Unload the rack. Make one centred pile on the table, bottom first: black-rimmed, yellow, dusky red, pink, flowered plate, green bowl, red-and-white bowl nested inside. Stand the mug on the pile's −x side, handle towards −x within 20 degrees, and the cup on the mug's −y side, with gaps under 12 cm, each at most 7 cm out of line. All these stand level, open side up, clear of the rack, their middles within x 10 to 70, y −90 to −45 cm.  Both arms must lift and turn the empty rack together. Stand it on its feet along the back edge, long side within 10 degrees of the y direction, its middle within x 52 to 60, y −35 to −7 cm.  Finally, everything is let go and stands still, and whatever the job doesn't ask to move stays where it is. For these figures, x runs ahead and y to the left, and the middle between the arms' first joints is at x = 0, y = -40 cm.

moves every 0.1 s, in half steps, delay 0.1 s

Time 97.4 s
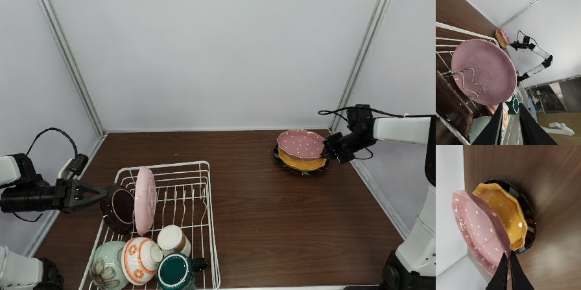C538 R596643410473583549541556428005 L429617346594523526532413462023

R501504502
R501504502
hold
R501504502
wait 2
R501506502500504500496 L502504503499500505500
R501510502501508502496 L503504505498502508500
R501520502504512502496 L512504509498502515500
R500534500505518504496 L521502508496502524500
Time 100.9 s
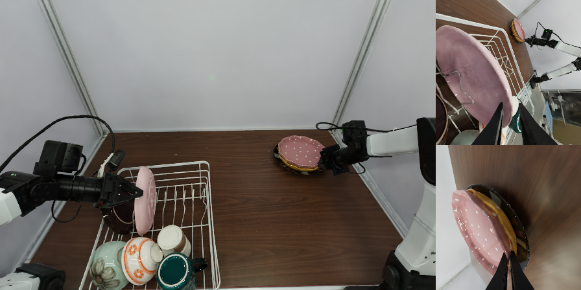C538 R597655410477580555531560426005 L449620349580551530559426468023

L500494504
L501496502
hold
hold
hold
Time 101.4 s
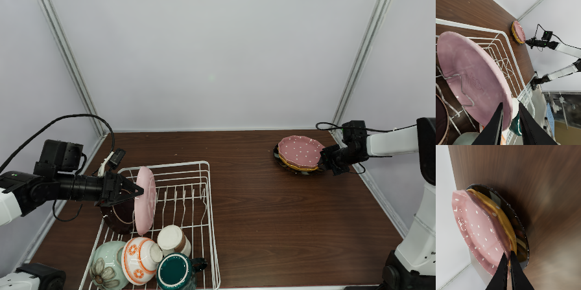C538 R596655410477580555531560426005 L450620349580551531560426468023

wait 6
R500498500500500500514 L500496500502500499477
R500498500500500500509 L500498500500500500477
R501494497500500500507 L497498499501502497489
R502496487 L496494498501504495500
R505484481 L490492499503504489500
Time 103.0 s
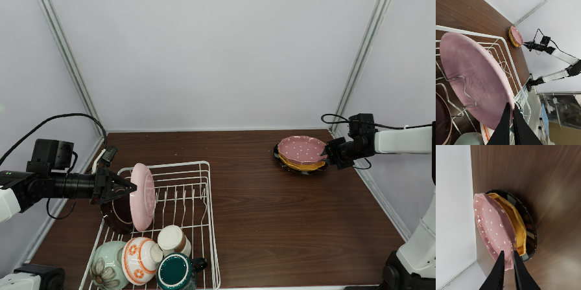C538 R598641411478574564529568433014 L445617351584543533552421468003

R504530446476496498500 L478490479505512474497
R504554446468496498500 L478490479505510474497
R504560449468496498500 L479486478505510474497
R505558450468496498500 L479484478505510474497
R503558451471496499500 L479480478504510472497
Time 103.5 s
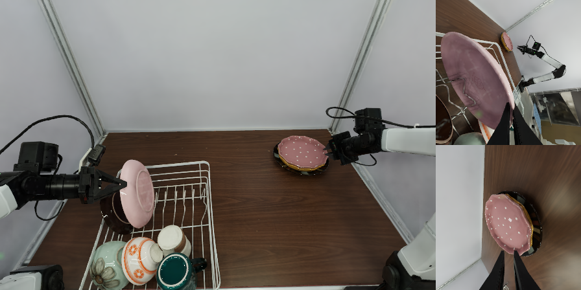C538 R598638410478572566529569434014 L440613351590530533541415467003

R504556453471496499500 L480474479504510472497
R503554456471496499500 L488460480506510475497
R501550460474496499500 L494446483510508478497
R498544466478496499500 L504434484510508482497
R496536474482498501500 L509432485508506486497
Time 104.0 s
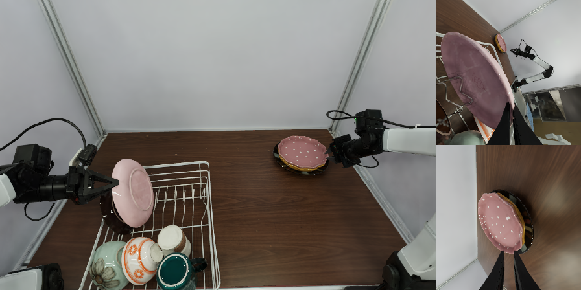C538 R599641407477577560531564430014 L436610350592522531532411467003

R499528482487500501500 L511440484507506489497
R499514491494500501500 L511444484506504491497
L512452486505504492497
R499496503 L512458488501504495497
R500494504 L508464490501504495497
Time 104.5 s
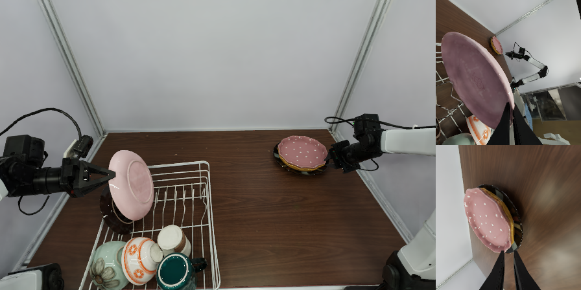C538 R599645404477581554532559426014 L438602349593520531531412465003

R500494504 L507470493
R500494504 L506474491501502497497
R500494504 L508476490
R500494504 L506472491503502501497
R500494504 L505478492
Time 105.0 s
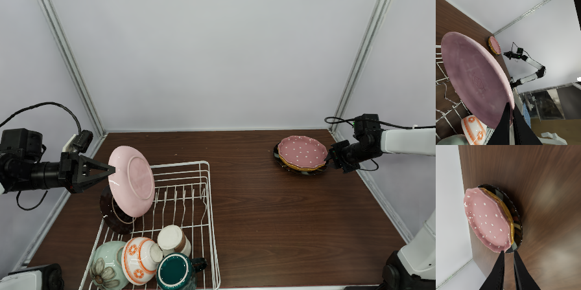C538 R599645404477581554532559426014 L439598349593520530531412465003

R500494504 L502486492
R500496504 L501494490
R500494504 L501496490
R499496503 L502496492
R501496502 L502494492
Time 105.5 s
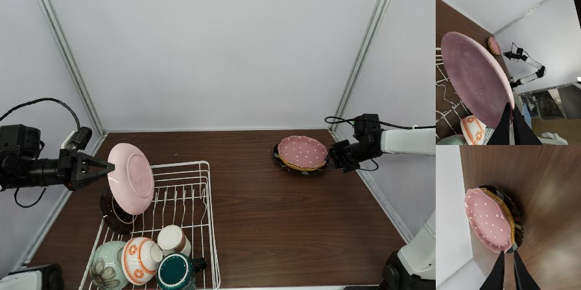C538 R599645404477580555532560426014 L439597349593521531531412464003

L502496492
L500496493
L501496495
L501496497
L502496499
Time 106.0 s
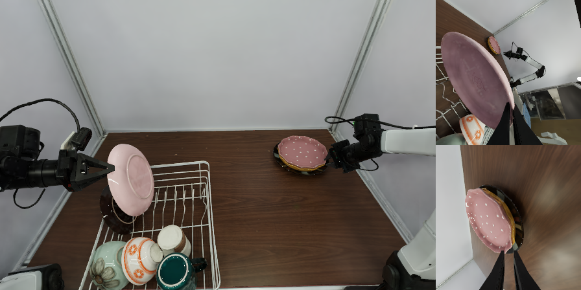C538 R599645404477580555532560426014 L439597349593521530531412465003

L502496499
L502496499
hold
hold
hold
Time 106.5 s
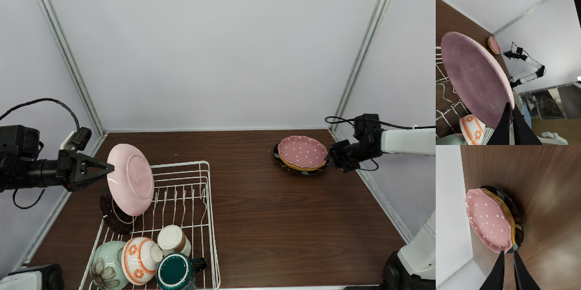C538 R599645404477580555531560426014 L439596348593521530531412464003

R497494499497500499518 L503492501499500503497
R495490499497498499518 L507486500499500505497
R486478499496492498513 L517480501502502515497
R477468497493488497500 L525480503503500524497
R462450500494482494500 L531490509507500535497
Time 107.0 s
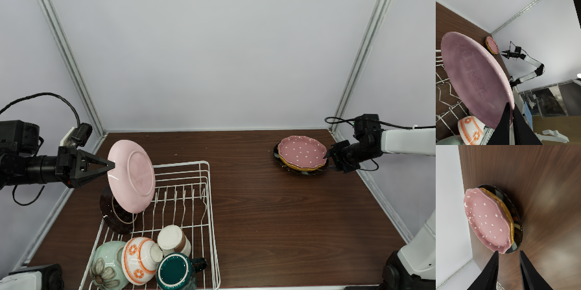C538 R599645403476581553532558425031 L442592348594522527532415458003

R453438500493476493500 L531502516510496543497
R438432494491470489500 L531516528516496549497
R431428486488468488500 L531528540516494553497
R426432479486466485500 L531540551517494555497
R423440474485468483500 L533542557521494557497
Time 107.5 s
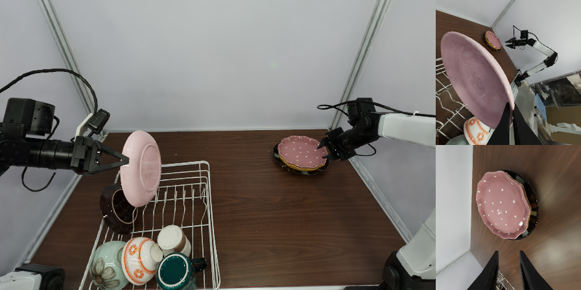C538 R588631406471582549544557431031 L452590348589540523545429446003

R447466474486476485500 L515536552519492547497
R447476471485478483500 L518534552522492548497
R447480471486478481500 L522532555526494550497
R459482478488482484500 L519528547522494543497
R446476481491478482500 L526530550523496545497
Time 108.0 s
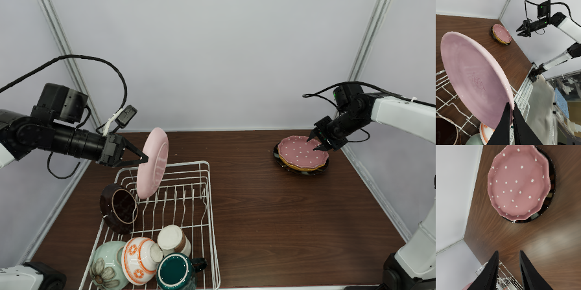C538 R576621403469585543557553437031 L461593353579557523556447436003

R443482476489476481500 L526534554526494547497
R458490481490482483500 L519526550525494541497
R449484477491478482500 L529528548527498544497
R446484472492478479500 L528532551529496548497
R457488479493482481500 L522524548528494542497
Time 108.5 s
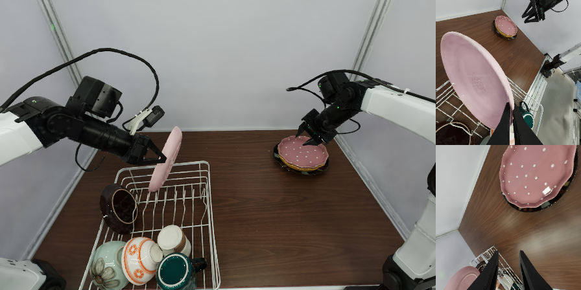C538 R565615399469587538567549444031 L469597358568569526562466429003

R448484476496480482500 L532530544529498543497
R445486468495478480500 L528534546531496547497
R459490476493482481500 L520522544529496541497
R450486472496480482500 L531526540532498541497
R449486466496478479500 L528530539535498546497
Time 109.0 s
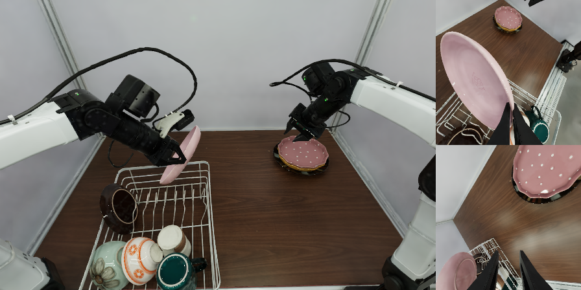C538 R553609395468588536576546454031 L480602360556578529561485422003

R462494472495484480500 L520522537531496540497
R452488468497480480500 L531526535535498542497
R449488463499480479500 L528530534537498545497
R463494471499482479500 L517520536536496539497
R457490463501480478500 L528524530537500541497
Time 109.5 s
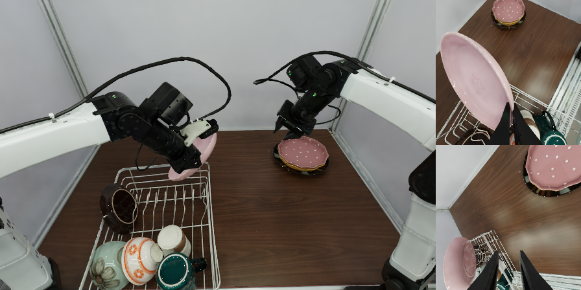C538 R543603390469589534583543464031 L491607361544582536555508417003

R453488458501478478500 L523526530540498543497
R464494468500484481500 L514516534537496538497
R461494463502482480500 L518518526540498539497
R465496463502482480500 L511518526540498539497
R470496469503482482500 L507510531541496536497
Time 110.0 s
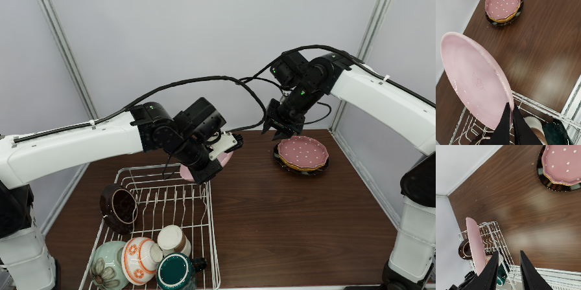C538 R534599383469589533588540475031 L499612360533583544546527415003

R471496471504482484500 L509510527542498538497
R476500472501484483500 L502510527542496538497
R481502476502486485500 L497506530541496536497
R484504482502488485500 L492502529536494532497
R490508483501490486500 L486498532535494530497
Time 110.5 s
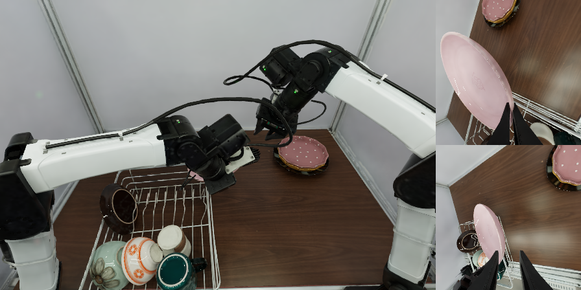C538 R528596378468589532591538484031 L505616359525581553535543417003

R492506486501490486500 L484494531536492528497
R490506487502490487500 L483496529536492528497
R488508488502490487500 L483496527536494528497
R491510489502492487500 L482494528531492523497
R493508493502492487500 L481492530531492523497
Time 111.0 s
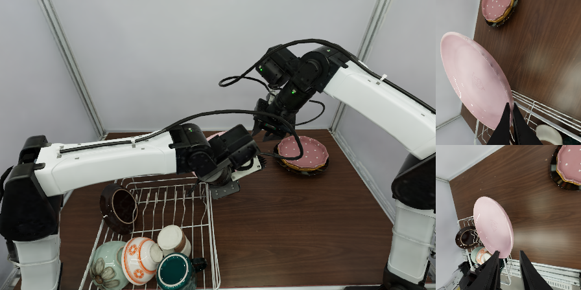C538 R526594375468589532592538488031 L506618359520579559529553420003

R494508494503492489500 L480490533530492522497
R495510496503494489500 L479488531529490520497
R498512497502494487500 L478488530527490517497
R499512498500496488500 L477486528524490516497
R500512500500496488500 L477486528523490514497
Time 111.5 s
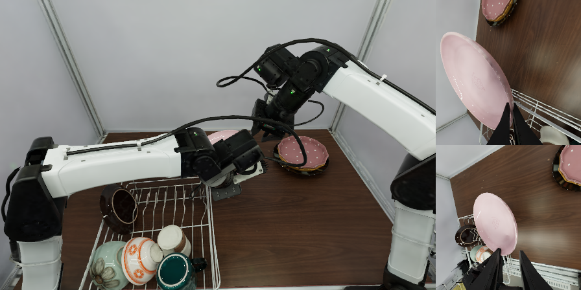C538 R525594374467589532592537490031 L507618359517577561526557422003

R500512500501498490500 L479486527522490513497
R500512500501498490500 L480486524522490513497
R500512500501498490500 L482488520518490510497
R500508500500498493500 L483488518515492509497
L486488516513494506497
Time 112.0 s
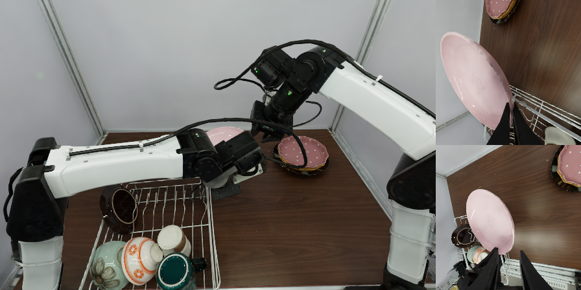C538 R525596374471590531594533491031 L505617361513574566525562426003

L488490512509494504497
R502496499 L493494507505496501497
R500496500 L496498505
R500496500 L498500501
R500496500
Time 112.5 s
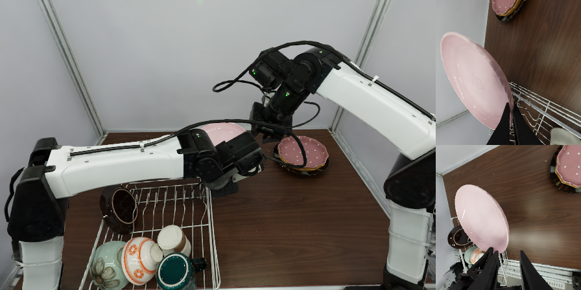C538 R525596374472591531594532491031 L504616363510571570525566429003

R499496498
R499496498
R499496498
hold
R497504502
R493512504
R487530510
R484542512
R482542513
R482526513504500507500
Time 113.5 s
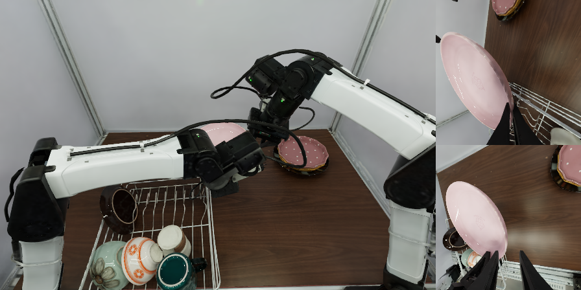C538 R524603376474592529595530491031 L504616363510571570525566429003

R484516512505500509500
R486512508505502509500
R488506507505502509500
R490504506505502509500
R492502502504502507500
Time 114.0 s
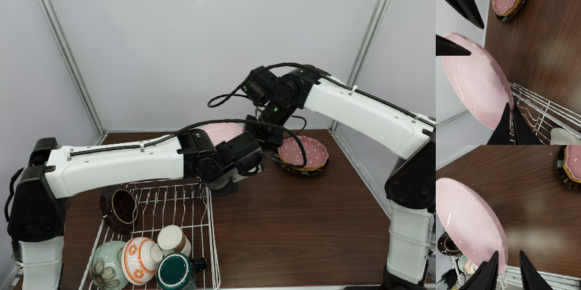C538 R522607378473591530595531491031 L504616363510571570525566429003

R494504501504502507500
R494504501503502505500
R496500500503502505500
R497496502503502505500
R497496499
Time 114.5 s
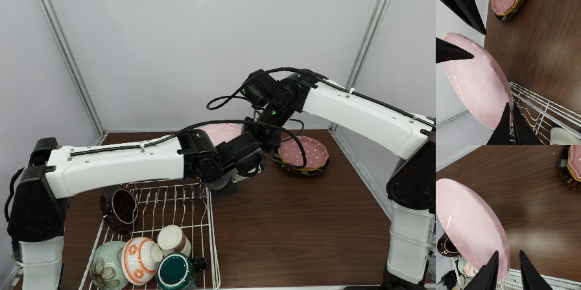C538 R521609378472591531594532492031 L504617363510571569525566429003

hold
hold
hold
R501496497
R502494499
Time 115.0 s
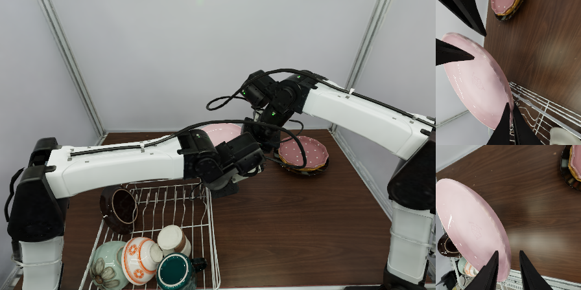C538 R521609378472591531594532492031 L504617363510572569525565429003

R500492500
hold
hold
hold
hold
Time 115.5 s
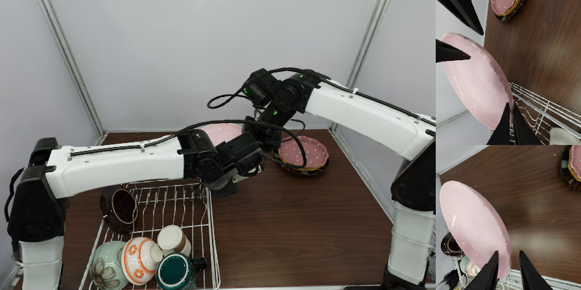C538 R521608378470590533594534491031 L504617363510571569525565429003

R500504500500500500469
R500504500500500500469
R500504500500500500482
L501496502
L501496502502500499526
